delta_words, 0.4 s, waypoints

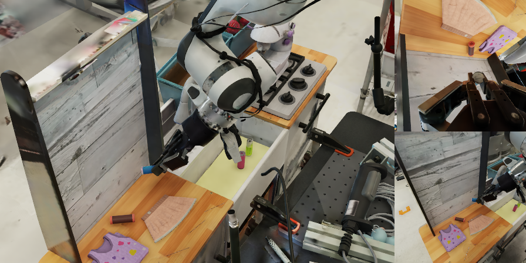R -89 917 872, -69 68 -23, 4 -29 -96, 17. Camera 1050, 0 68 74, 100 0 0

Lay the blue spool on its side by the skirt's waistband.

R left 55 down 79 near 5 tipaway 16 ccw 7 tipleft 9 close 17
